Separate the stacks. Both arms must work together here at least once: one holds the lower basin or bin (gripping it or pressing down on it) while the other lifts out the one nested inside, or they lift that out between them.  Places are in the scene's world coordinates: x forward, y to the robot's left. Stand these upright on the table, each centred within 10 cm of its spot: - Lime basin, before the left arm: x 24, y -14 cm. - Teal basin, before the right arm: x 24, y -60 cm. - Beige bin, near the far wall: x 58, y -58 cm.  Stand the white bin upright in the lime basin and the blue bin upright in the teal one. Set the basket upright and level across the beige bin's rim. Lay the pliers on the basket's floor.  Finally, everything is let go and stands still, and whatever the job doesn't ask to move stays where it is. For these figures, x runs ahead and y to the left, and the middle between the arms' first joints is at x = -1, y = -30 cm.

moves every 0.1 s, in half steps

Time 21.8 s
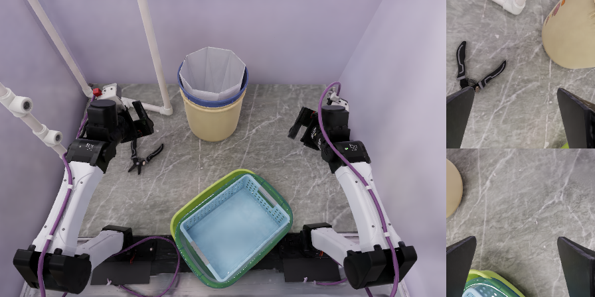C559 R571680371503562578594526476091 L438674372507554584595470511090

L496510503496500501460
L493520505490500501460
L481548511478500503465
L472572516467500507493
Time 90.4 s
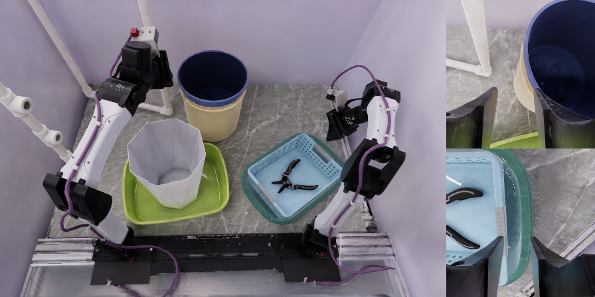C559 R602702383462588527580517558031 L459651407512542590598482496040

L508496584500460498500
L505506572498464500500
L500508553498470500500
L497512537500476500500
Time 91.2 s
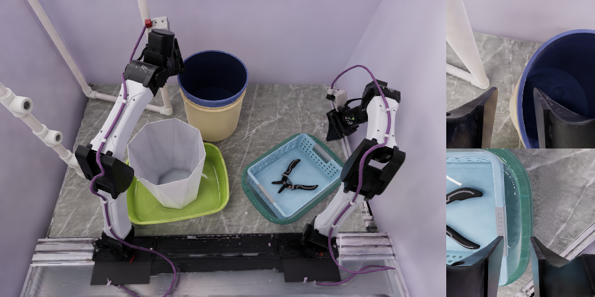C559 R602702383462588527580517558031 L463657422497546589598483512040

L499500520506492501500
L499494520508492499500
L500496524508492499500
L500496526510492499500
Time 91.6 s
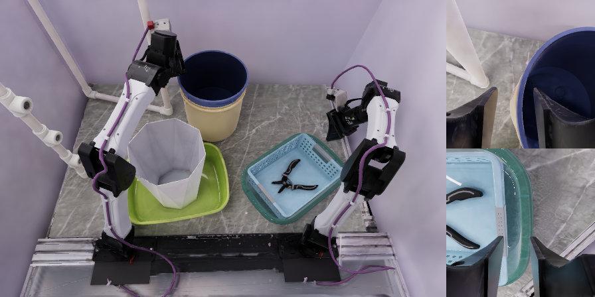C559 R602702383462588527580517558031 L463659424497547588598483512040

L499488522510492499500
L497480519512492498500
L496478515512492498500
L496478513512494500500
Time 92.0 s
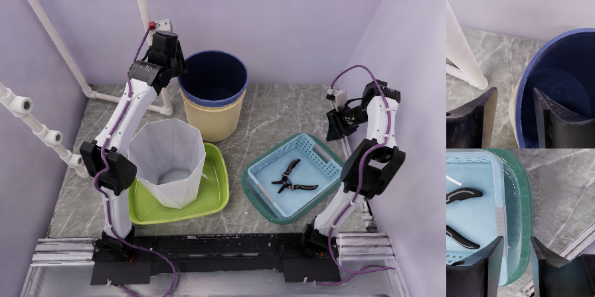C559 R602702383462588527580517558031 L464660425497547588598483512040

L494478513512494500500
L494480511510494500500
L495484509508494501500
L495490505504496501500
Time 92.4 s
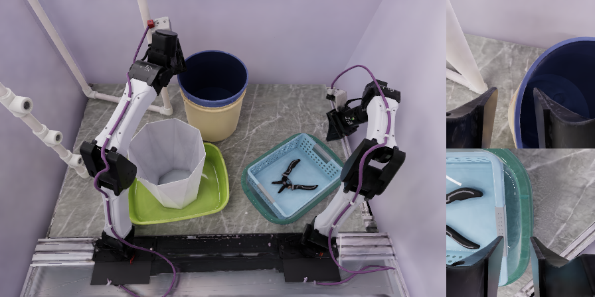C559 R602702383462588527580517558031 L463658426495544590597482514040

L498494502
hold
hold
hold
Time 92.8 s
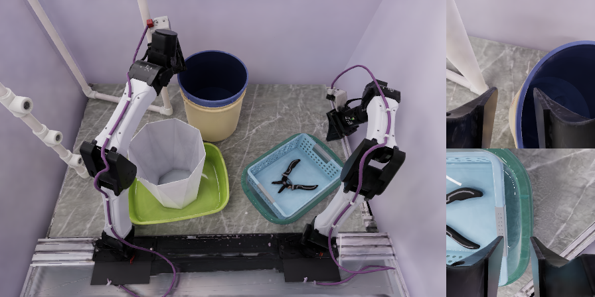C559 R602702383462588527580517558031 L462658426494543590597482515040

L504498499
hold
L504504499
L502506498
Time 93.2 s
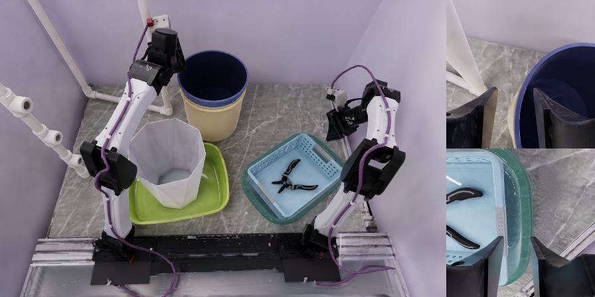C559 R602702383462588527580517558031 L463657427494542590597482515040

L502506498
L500504498
L500504498
L503514493
L507522491
L508534489
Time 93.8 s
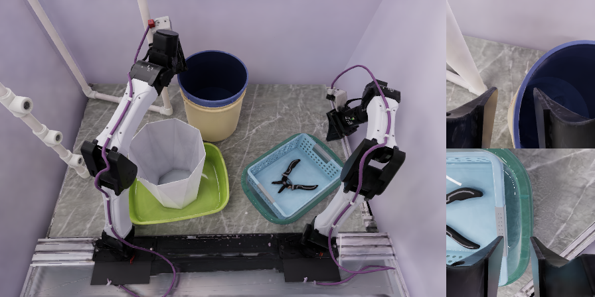C559 R602702383462588527580517558031 L464660427494544590597483514040

L508536487
L504520489506498497500
L500498490512498496500
L499486492515496494500
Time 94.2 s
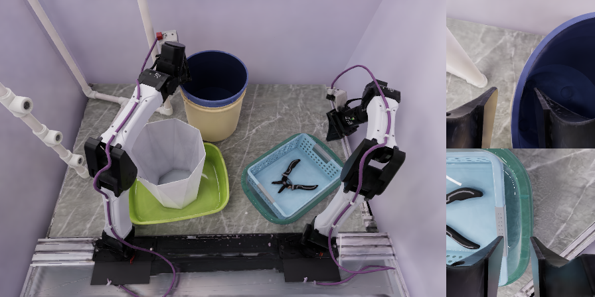C559 R602702383461588527580517558031 L466671426495549587598486514040

L499486492515496494500
L499488494513496494500
L499492494513496494500
L497484494511496494500
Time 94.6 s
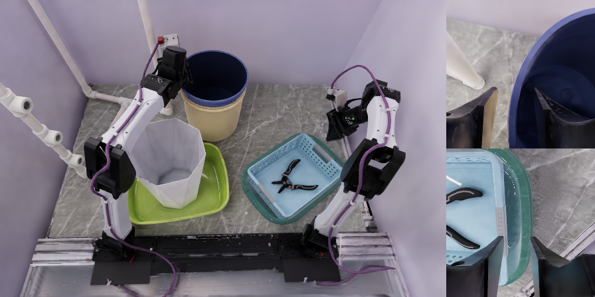C559 R602702383461588527580517558031 L466673426495546589598484514040

L495482493510496497500
L495482491508498497500
L495484491506498497500
L493484491506498497500
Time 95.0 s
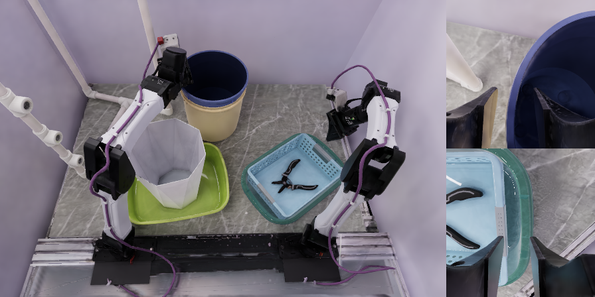C559 R602702383461588527580517558031 L467672426495544589598484514040

L492484489
L492486489504498497460
L493486493504498497460
L496488499504498497473
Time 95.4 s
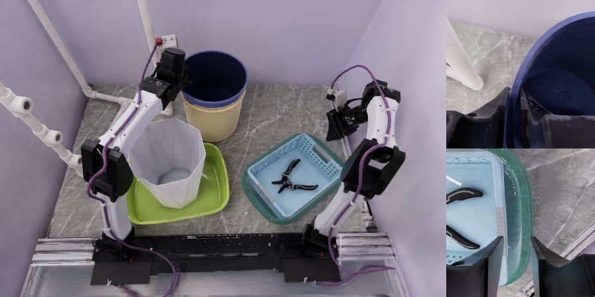C559 R602702383461588527580517558031 L466672425494544590597483515012

L498492500502500500489
L498482502502500500489
L498474502502500500489
L498456502
L498440502
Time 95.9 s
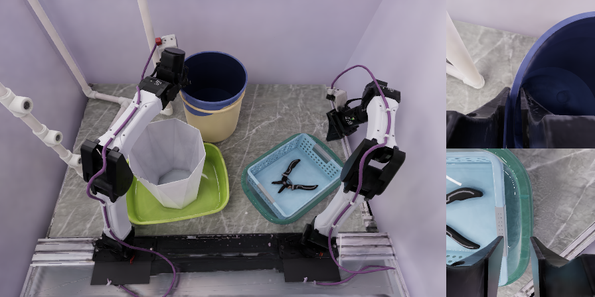C559 R602702383461588527580517558031 L466670424494545589597483515013

L499432506
L501442510
L504474514
L504500516
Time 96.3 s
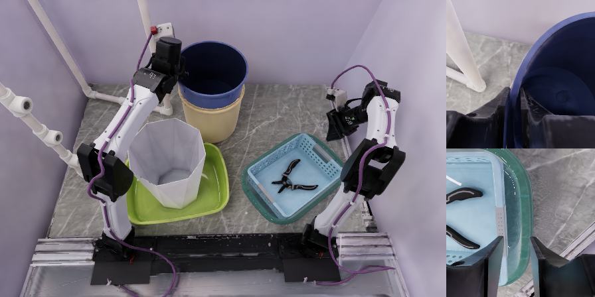C559 R602702383461588527580517558031 L465661423494542590597483514013

L506510515
L507504517
L507496517
L507492517
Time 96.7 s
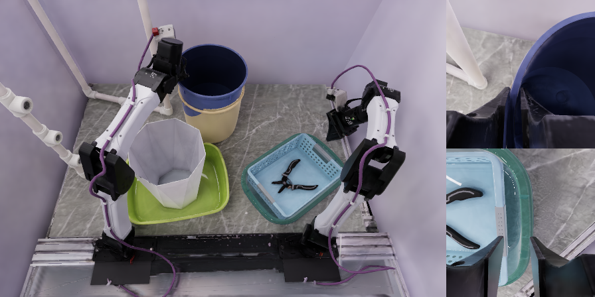C559 R602702383461588527580517558031 L465663423494544589598484515013

L506492515
L504494512
L501494506
L501494504
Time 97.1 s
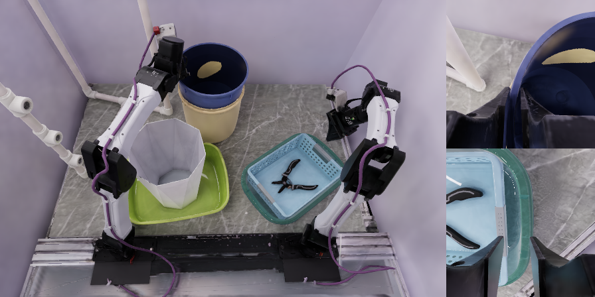C559 R602702383461588527580517558031 L466663425494544590598484515013

L500494502
L502494502
L502496502
L502496502
L502496502
L502496502
L502496502
L502496502
L502496502
L502484502
L500472500504498497490
R491494505502502500509 L499444494508496497490
R481488511504506499509 L494426487508496497490
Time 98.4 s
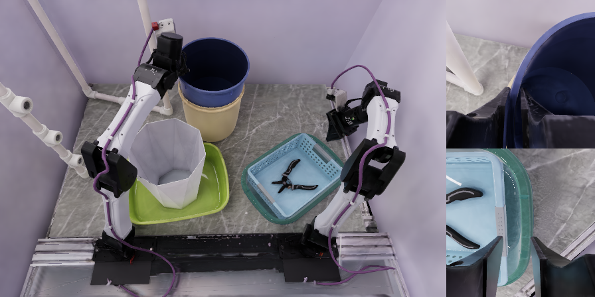C559 R602702383462588527580517558036 L466657425495541591597481514013

R481488511504506499507 L492440487504494497490
R461474522510512499500 L489444481504494497490
R442460529516516498500 L484456476503494495490
R434454532518518497500 L484470474500494498490
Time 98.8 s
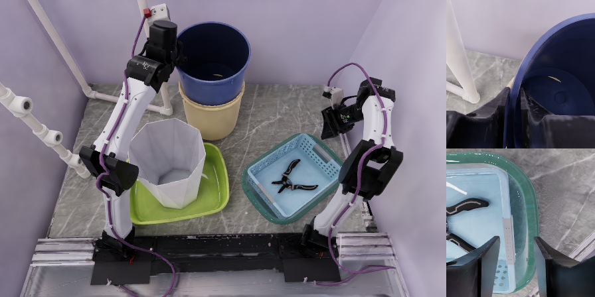C559 R596700385462587530582516555039 L466645424496535594596477513013

R431444539522522497500 L479466471501494496490
R436446544522526497500 L477446465507494495490
R436450548522530497500 L472434462511496492490
R455462539518526497500 L474440461509496493490
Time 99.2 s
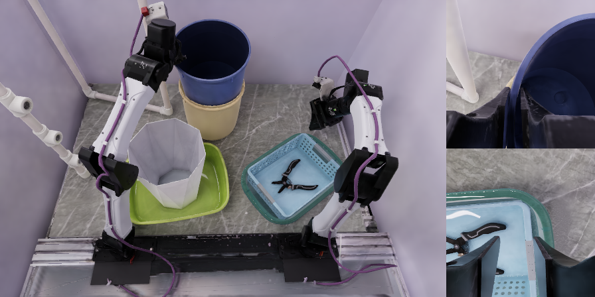C559 R585693390465584540586512550039 L465642423496533594596475513013

R456458541520526497500 L471424452513496492490
R454454543520528499500 L468416448517498489490
R441448549524530498500 L465410445518498487490
R450454542520524499500 L469424452515498490490
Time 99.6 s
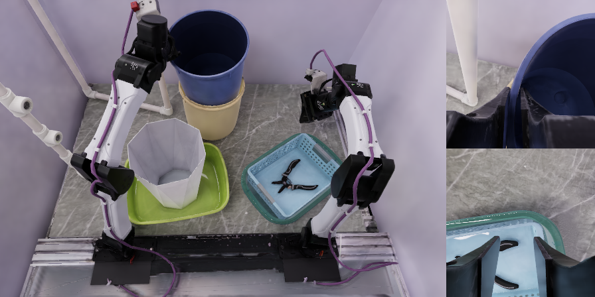C559 R576689395468582548590510543039 L462632418496527596595471512013

R452448544524526498500 L471432456515498490490
R456446547524530500500 L476444459513500490490
R445436555528532500500 L478444459512500488490
R453438548526524500500 L479452465511500490490
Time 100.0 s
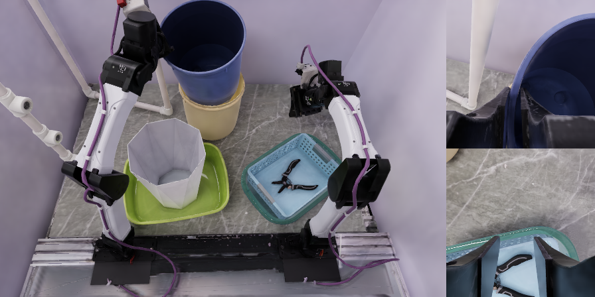C559 R567686398472579554593509536039 L459625414496522598594467511013

R453428551531526501500 L476448459513500490490
R456420557533530503500 L471448454511500490490
R445414563537532503500 L466446448513500490490
R452424556533526503500 L471454456511500490490
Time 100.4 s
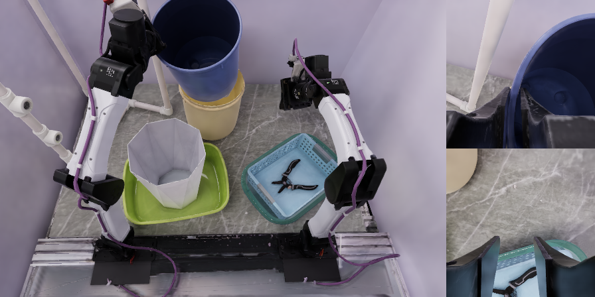C559 R557680402475574562595507529039 L455618409496517598592463510013

R452428558531526503500 L467462454507500493490
R455434561529530506500 L463468457505500493490
R443430567531532505500 L457474456
R448446560527526504500 L464484461
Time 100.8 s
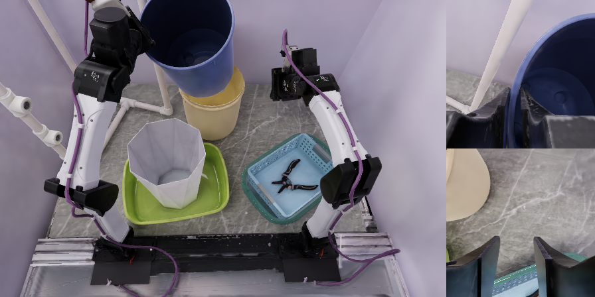C559 R549672407479568571597507522039 L450612405495512599591461509013

R450446558527528506500 L461490453
R455444561527530508500 L460494449496502499490
R443434567532532509500 L453498444496500499490
R450440558529526508500 L461504453
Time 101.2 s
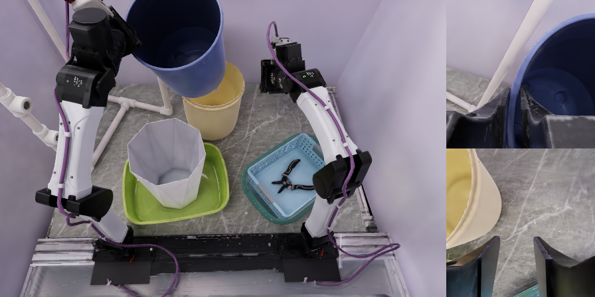C559 R540667413483562577599508515039 L443609399494511599591459510013

R448444560529528508500 L461508455
R453448564527528508500 L464510459494502501490
R450448568528530510500 L460518463492502503490
R454456557526524508500 L467518467492500503490
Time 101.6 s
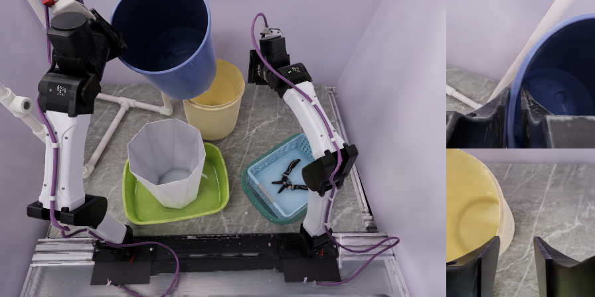C559 R531663419487555583599509509039 L436607394492510599590459512013

R473478549519520507500 L480516473492502503490
R489490546515518504500 L491516479492504503490
R495494549515516504500 L494522485490504503490
R493492550515514504500 L494522487490504503490
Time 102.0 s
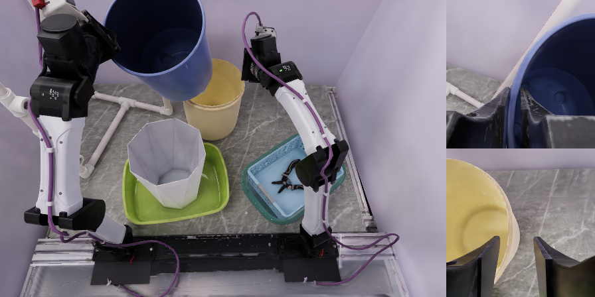C559 R528665423490554583599510505039 L434606392492510599590458512013

R494492543515512504500 L494520485492502503490
R496486539517510504500 L494516485494502503490
R495482537517510504500 L494514485494502503490
R496482539517510504500 L494514485494502503490
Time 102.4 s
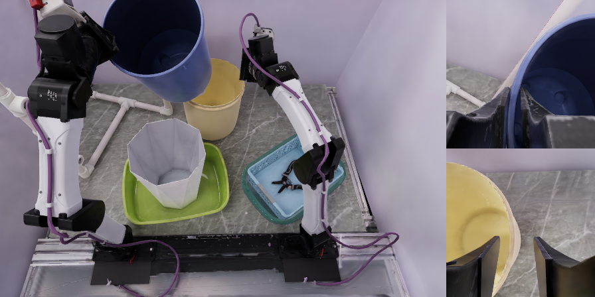C559 R527667425490554584599510505039 L433606392492510599590458512013

R496488539515510504500 L494516487494502503490
R497488537515510504500 L496516488493502505490
R499482531515510504500 L498516488493502505490
R502474528515510504500 L498518488492502503490
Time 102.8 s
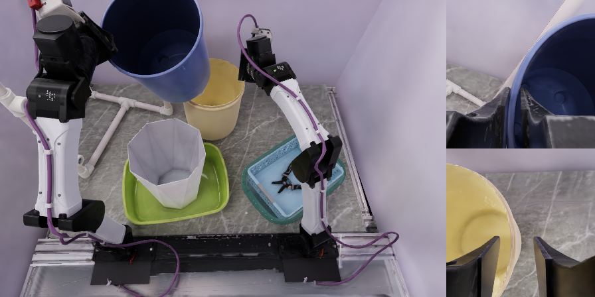C559 R526669427490554584599510505039 L432607391492511599590459512013

R502474526515510504500 L498516488494502503490
R502474524515510504500 L499514490494502503490
R504476524515510504500 L499512490
R503478522512508502500 L499510494
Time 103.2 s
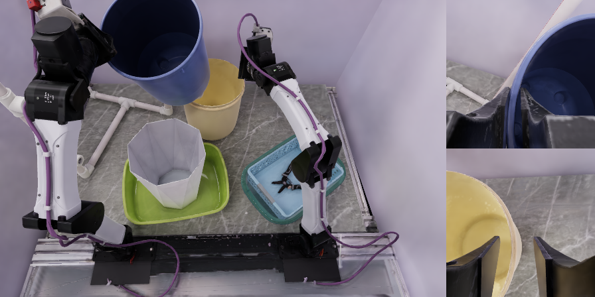C559 R526667429492551585599511503039 L432607390492512599591460512013

R500484516510506502500 L500510498
R500490510506504501500 L500508502
L500506502
hold
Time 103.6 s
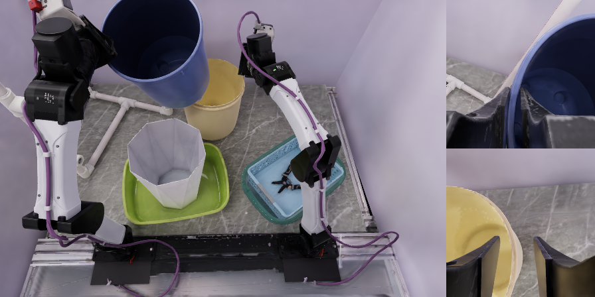C559 R527665431494547588599512501039 L432608390493514599591461512013

R497504496
R497506496
R497506496
R497506496
R497506496
R497506496
R497506496
R497506496
R495516495
R495526493
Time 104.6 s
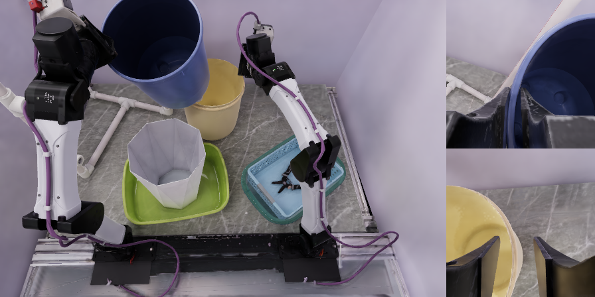C559 R526667431494548587599511501039 L432609390493514599591461512013

R495534493496498499500
R495520493
R495496495509498505500
R495494497511500506500
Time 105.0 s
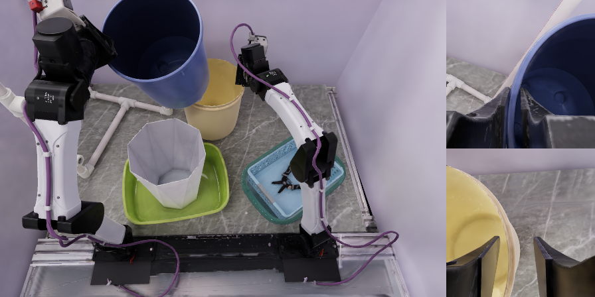C559 R525678430495554584600508501039 L432609390493514599591461512013

R497490494511500506500
R497480496513500508500
R497470496515500508500
R499468496515500508500
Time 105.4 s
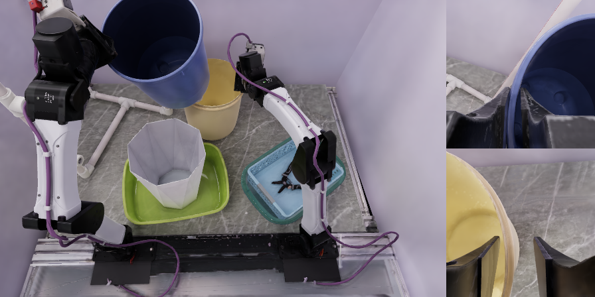C559 R525685430495554584600508501039 L432609390493514599591461512013

R500460498515500508500
R500454498513500508500
R502448498513502508500
R501448496511502506500
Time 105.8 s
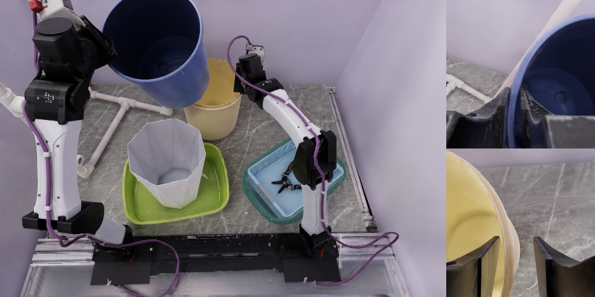C559 R524686430494553584600508502040 L432609390493514599591461512013

R503450495511502506500
R503450495511500506500
R503454495511500504460
R504466497507500503460
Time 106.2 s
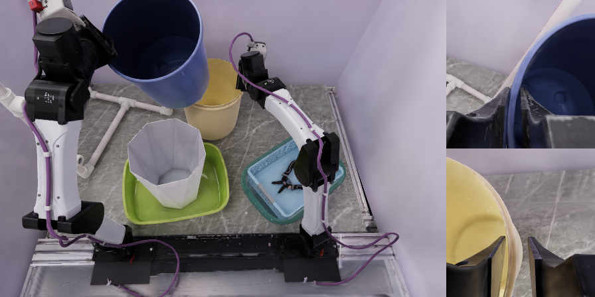C559 R524680429493549587599511502017 L432609390493514599591461512013

R502490500502500502473
R502508502498500500493
R501494504500500500493
R499478504500500500493
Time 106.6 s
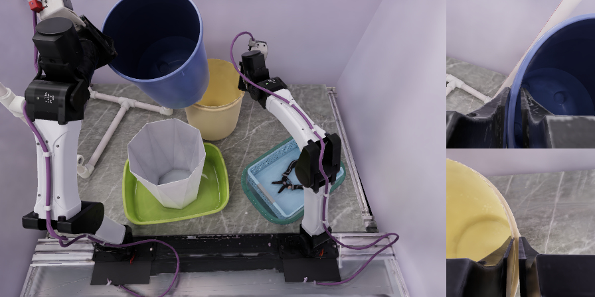C559 R525679429493549587599511502008 L432609390493514599591461512013

R499466504
R499452506
R496458511
R494478513
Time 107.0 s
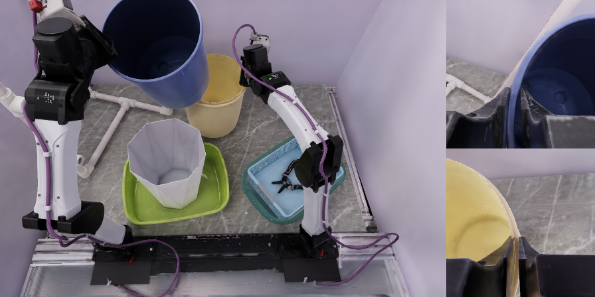C559 R525672428493549587599511502008 L432608390493514599591461512013

R496502513
R496510513
R494508515
R492504515
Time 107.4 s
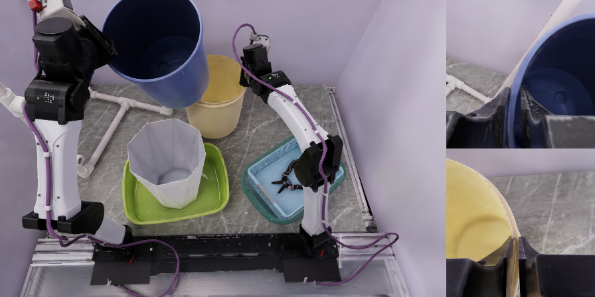C559 R525673428493551586599510502008 L432608390493513599591460512013

R494500515
R496492511
R499486506505500503493
R499486504
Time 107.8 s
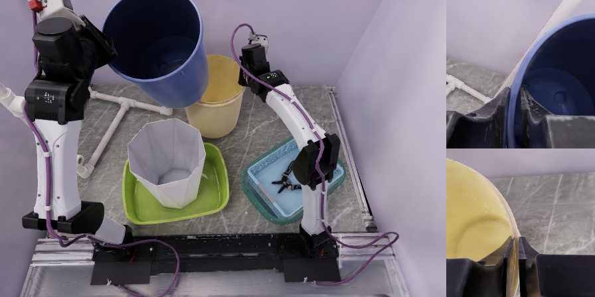C559 R524674429493550586599510502008 L432608390493513599591460512013

R500490502
R500492502
R500492502
R500494502
R500494502
R500494500
R500496500
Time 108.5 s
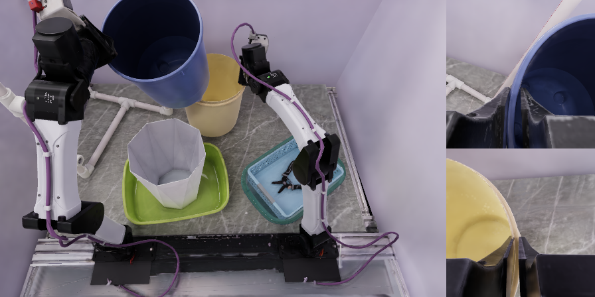C559 R524673430493549587599511502008 L432608390493513599591460512013

hold
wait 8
R516500496500504500493
R530500496500506500493
R560498493500512500493
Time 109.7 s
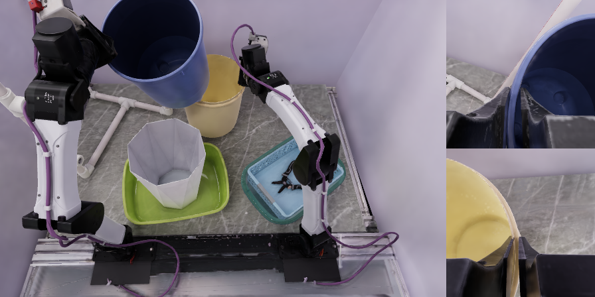C559 R525675429493550586599510502008 L432608390493513599591460512013

R584490492502518500493
R600480493504522501493
R607474496507524503493
R605474496507524503493
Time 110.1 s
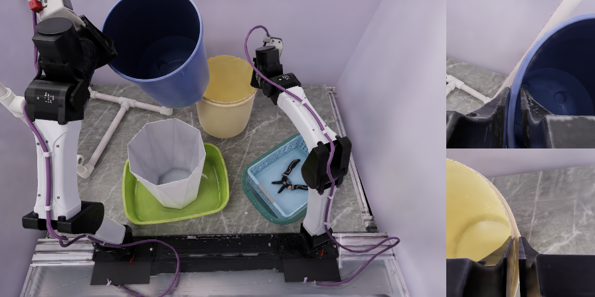C559 R538675428500551586599510494008 L432608390493513599591460512013

R602482495506524501493
R582490496504520499493
R584494494502520500493 L503506506
R586494495502522500493 L508510511
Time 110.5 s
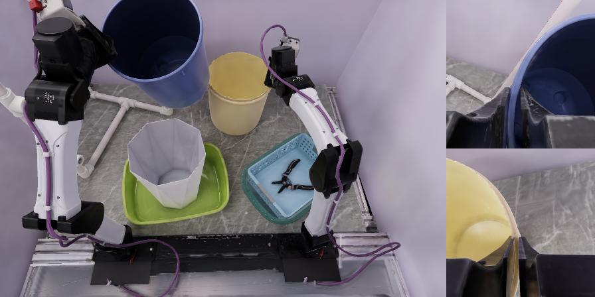C559 R550674427507550586598511485008 L432609390493513599591460512013

R598494493502524500493 L512516514498500500490
R586492493502522500493 L512514510
R588490493504522499493 L523522521494500503490
R590490491504522499493 L531532532492498503490
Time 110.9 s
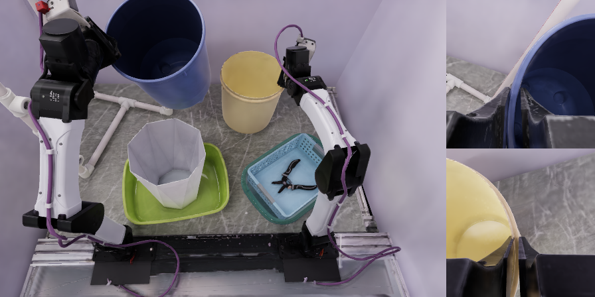C559 R562673427515550586597511477008 L434611391493515599591461513013

R598494489502524500493 L539546545491498505490
R586494491502522500493 L533548546491498505490
R586492493502520500493 L535564555487496506490
R583496490502520500493 L537570559485494506490
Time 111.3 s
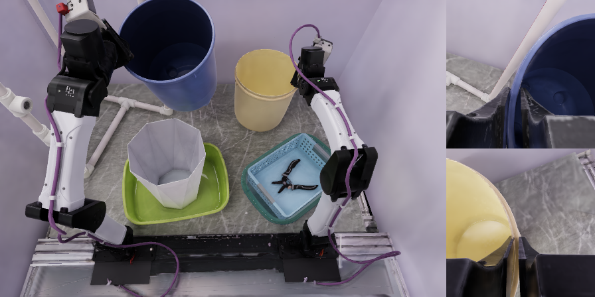C559 R575673426523549584594511468008 L440616396493518598592463514013

R591496488500522500493 L546574564485494508490
R573498491500518500493 L538562553487496506490
R557500491502514500493 L536566551487496506490
R539506492500510500493 L534568550487496506490
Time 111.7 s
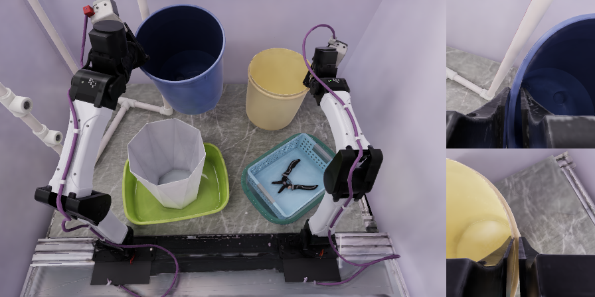C559 R586673425530549582591511460008 L446624403492524597593466516013

R537510492500510500493 L541572555487496508490
R527508494500508500493 L537564547487498506490
R523514494502506500493 L538572549485498508490
R518520495 L537576547485496508490
